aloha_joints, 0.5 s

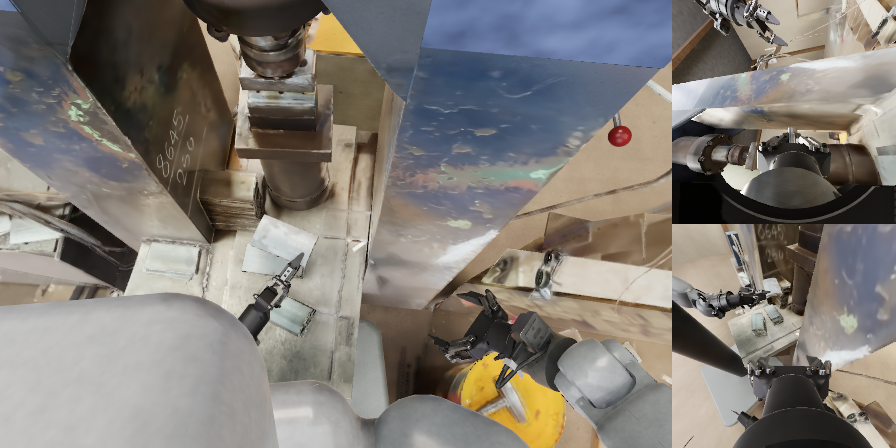R joints -7 -37 -80 128 43 4 -25, 188 -342 256, 40 43 -81, 73 -68 0, 89. L joints 72 -66 23 -87 84 14 -41, 325 -94 233, 71 -67 21, 20 -10 -98, 13. Camera 73 -137 1192, 31 -3 -95, -9 -100 0
[1.251, -1.143, 0.399, -1.517, 1.459, 0.247, -0.717, 0.15, -0.118, -0.652, -1.395, 2.240, 0.749, 0.067, -0.431, 1.00]

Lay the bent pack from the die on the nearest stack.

[1.250, -1.157, 0.407, -1.439, 1.460, 0.227, -0.801, 0.00, -0.118, -0.652, -1.395, 2.240, 0.749, 0.067, -0.431, 1.00]
